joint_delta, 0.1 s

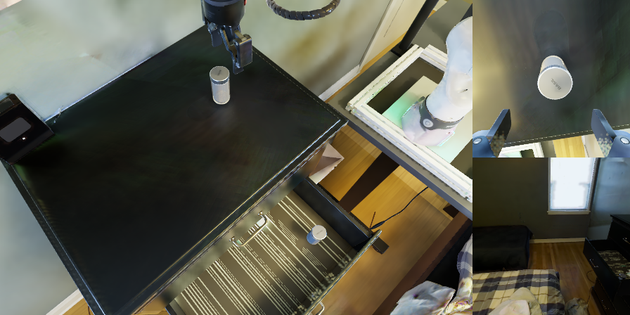R joints -23 19 -15 -71 4 90 -29, 531 -377 133, -3 -1 -100, -17 -99 2, 84. Camera 831 -2 616, -29 -34 -89, -75 66 -1

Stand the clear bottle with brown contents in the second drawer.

R489529502529521508473499
